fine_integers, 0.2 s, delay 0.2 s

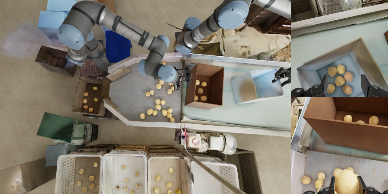R 403 208 743, -15 37 -92, 99 -1 -16, 39. L 503 809 778, 33 -26 -91, -44 -89 10, 58. Camera 687 -26 1725, -19 2 -98, 11 99 -1
40297,20847,74256,-19897,-19035,-2161,3864,50338,80916,77805,28243,-6283,5794,5798

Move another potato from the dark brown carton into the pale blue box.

42137,37913,76713,-19432,-18867,-2453,2,50345,80903,77791,28241,-6282,5791,5782
